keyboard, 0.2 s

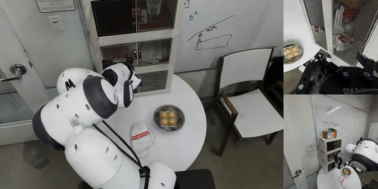R -41 907 787, 24 66 71, -5 -72 69, 87. Camera 1389, 0 83 56, 100 0 0

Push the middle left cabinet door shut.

esc
